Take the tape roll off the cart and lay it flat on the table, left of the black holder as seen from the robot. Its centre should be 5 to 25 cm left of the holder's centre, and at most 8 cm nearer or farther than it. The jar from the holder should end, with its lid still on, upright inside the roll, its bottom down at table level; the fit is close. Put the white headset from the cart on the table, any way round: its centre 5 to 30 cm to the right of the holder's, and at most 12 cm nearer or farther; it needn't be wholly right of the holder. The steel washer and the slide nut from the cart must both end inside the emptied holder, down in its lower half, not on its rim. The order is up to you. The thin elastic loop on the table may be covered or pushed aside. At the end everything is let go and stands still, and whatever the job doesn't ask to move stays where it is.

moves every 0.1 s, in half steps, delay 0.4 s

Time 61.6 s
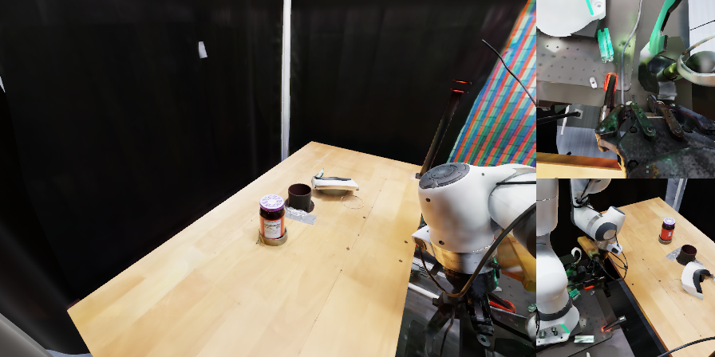C531 R610625307542587476450500414033e635462330

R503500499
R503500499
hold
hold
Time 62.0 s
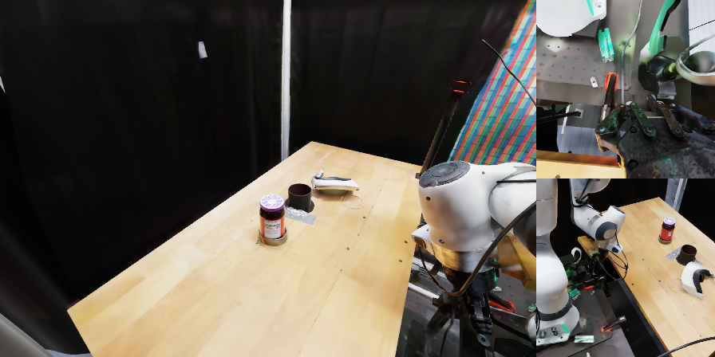C531 R610624307542587476450501414033e635461329

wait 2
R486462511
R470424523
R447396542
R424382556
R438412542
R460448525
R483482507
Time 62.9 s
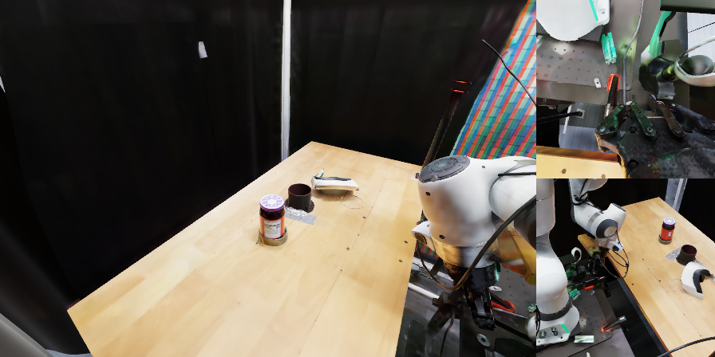C531 R609620309543587477450502413033e639459328

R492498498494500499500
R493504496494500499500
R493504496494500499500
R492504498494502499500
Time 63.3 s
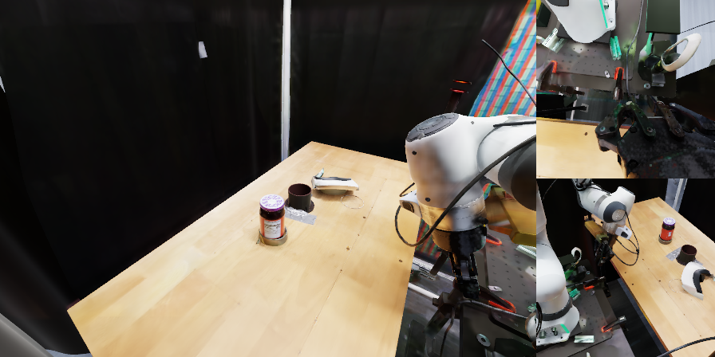C531 R601607315542588478450502413033e649455324

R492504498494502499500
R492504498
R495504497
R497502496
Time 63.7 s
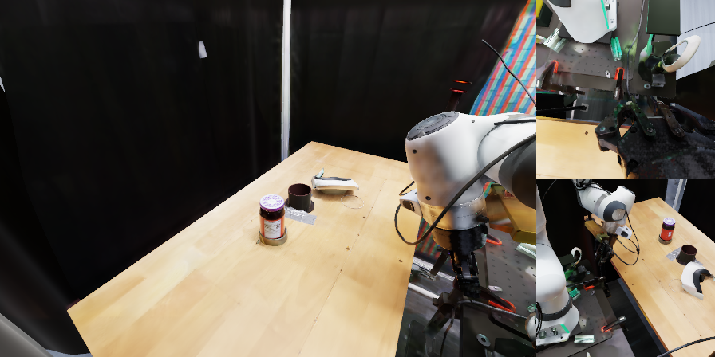C531 R602606315542588478451502413033e649455324

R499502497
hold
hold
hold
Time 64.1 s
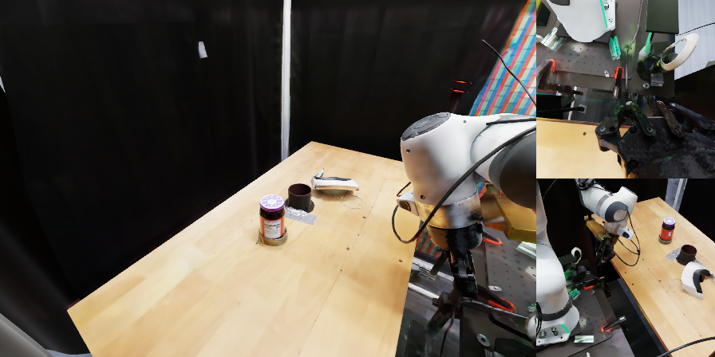C531 R601607315542587476450500413033e648455325

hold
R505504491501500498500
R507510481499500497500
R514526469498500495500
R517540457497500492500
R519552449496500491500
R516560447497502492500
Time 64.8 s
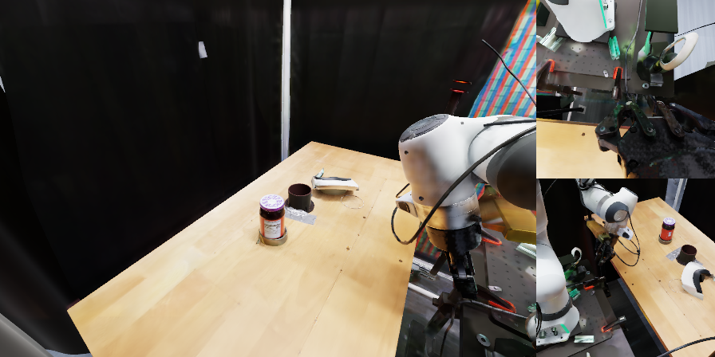C531 R601607315542587475450500413033e647456325

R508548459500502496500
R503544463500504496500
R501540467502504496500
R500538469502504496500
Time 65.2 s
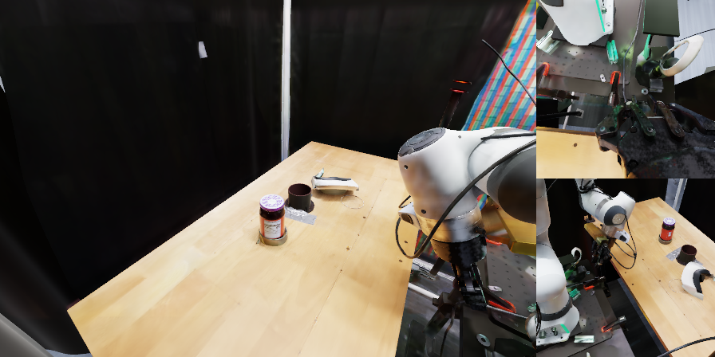C531 R604611310546584473451499413033e643457327

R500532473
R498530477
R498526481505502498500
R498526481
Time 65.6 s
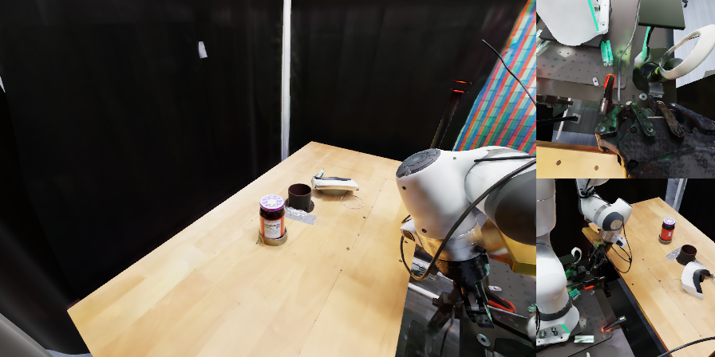C531 R606617306549582471451498413033e637461330

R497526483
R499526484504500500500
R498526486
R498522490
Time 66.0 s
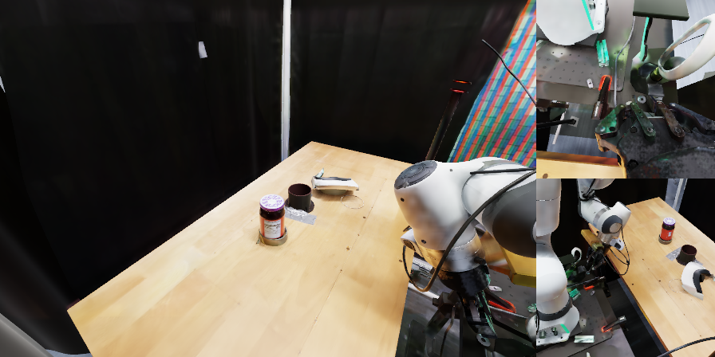C531 R607620303551581470451498413033e633463331

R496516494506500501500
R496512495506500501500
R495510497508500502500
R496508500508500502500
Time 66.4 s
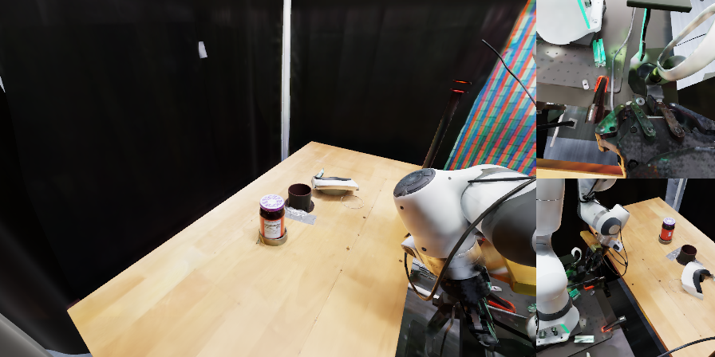C531 R607622301551580469451498413033e630465332

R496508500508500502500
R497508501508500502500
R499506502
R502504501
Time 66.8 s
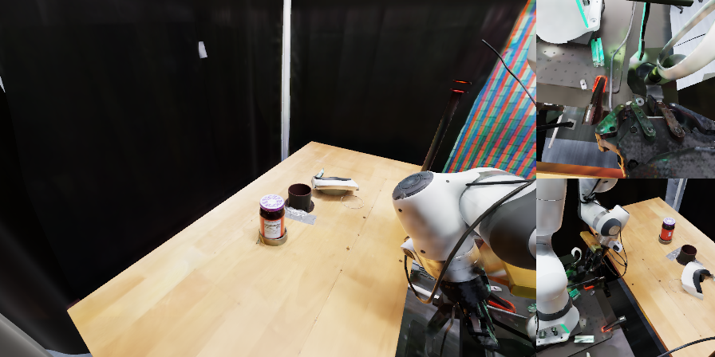C531 R607623300552580468450498413033e629466333

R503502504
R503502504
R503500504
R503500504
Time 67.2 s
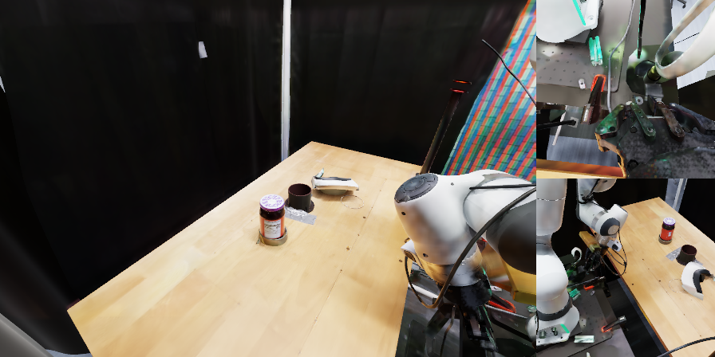C531 R607624300551581471450500413033e629466332

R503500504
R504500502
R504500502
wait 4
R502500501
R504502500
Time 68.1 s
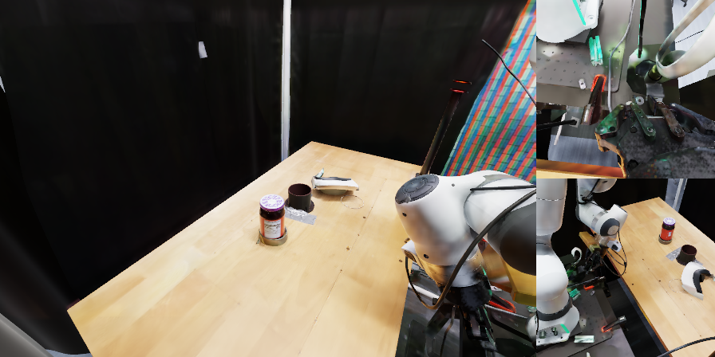C531 R607624300551581471450501413033e628466332

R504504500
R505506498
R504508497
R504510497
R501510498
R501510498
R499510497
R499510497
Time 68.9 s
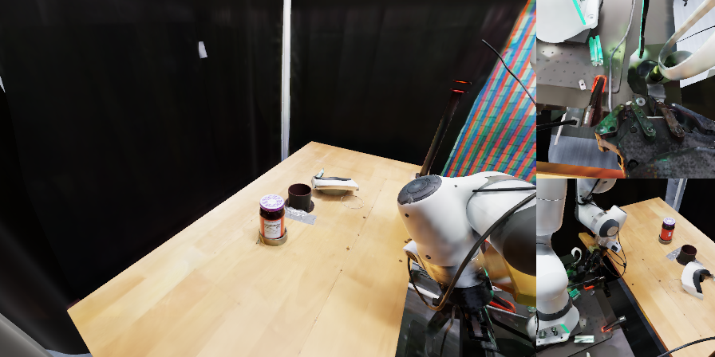C531 R608625300551581471450501413033e628466332

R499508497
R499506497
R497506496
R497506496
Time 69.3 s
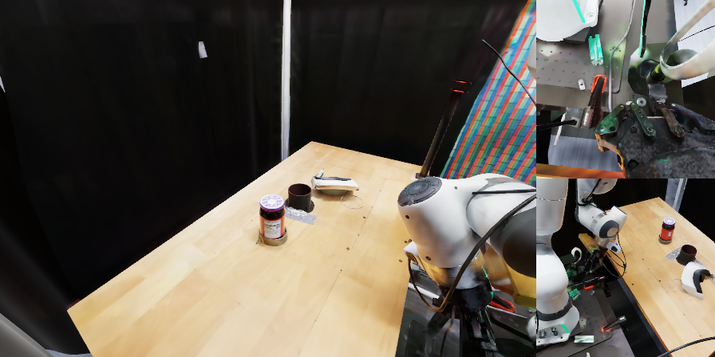C531 R608626300551581471450501413033e628466332

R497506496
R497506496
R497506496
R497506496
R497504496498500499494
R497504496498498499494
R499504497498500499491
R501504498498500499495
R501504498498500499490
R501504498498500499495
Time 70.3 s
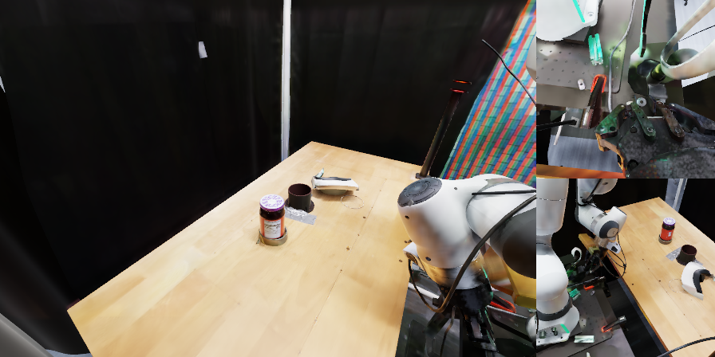C531 R608626300551581471450501413029e628467332

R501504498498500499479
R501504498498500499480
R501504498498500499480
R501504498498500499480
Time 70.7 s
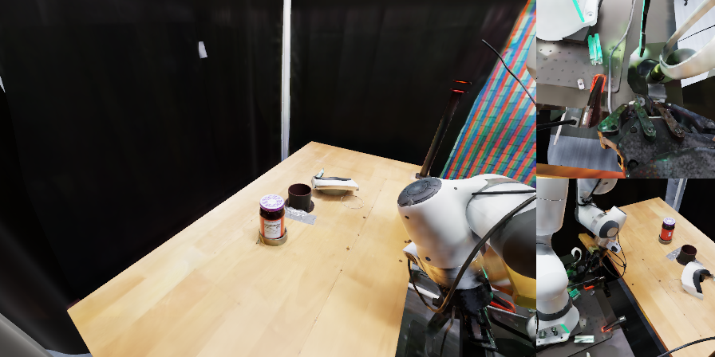C531 R608626300550581471450500413021e628467332

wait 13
R497474501
R493444505
R471408526
R446376544
R434376558
R438390565499500506490
